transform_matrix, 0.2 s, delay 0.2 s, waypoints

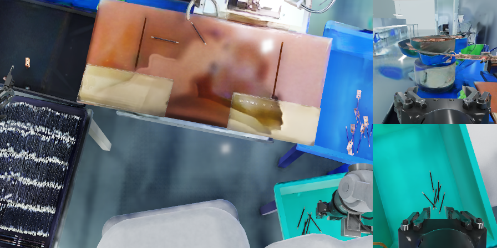R 100 -442 -202, -13 5 -99, 26 96 2, 28. L 541 326 154, 93 -25 -27, -26 -96 -1, 88. Camera 85 -47 1136, 25 -4 -97, -15 -99 0
right matrix: -0.955 0.265 -0.134 0.100 0.260 0.964 0.053 -0.442 0.143 0.016 -0.990 -0.202; gripper: 0.028
left matrix: 0.260 -0.263 0.929 0.541 -0.077 -0.965 -0.252 0.326 0.963 -0.006 -0.271 0.154; gripper: 0.088

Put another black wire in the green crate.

right matrix: -0.958 0.257 -0.126 0.123 0.253 0.966 0.044 -0.425 0.133 0.011 -0.991 -0.152
